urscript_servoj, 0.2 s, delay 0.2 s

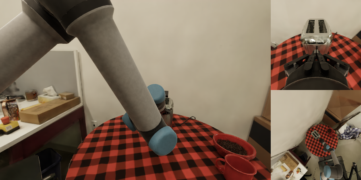R joints -203 -42 103 -189 -54 -37, 762 -20 157, 69 34 -64, 44 -90 0, 2. Camera 217 -354 457, 70 68 -24, 70 -72 0
servoj([-3.5393, -0.7263, 1.7927, -3.2971, -0.9502, -0.6378])
rq_move(250)

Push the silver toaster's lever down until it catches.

servoj([-3.5394, -0.6837, 1.7809, -3.3301, -0.9519, -0.6360])
rq_move(255)
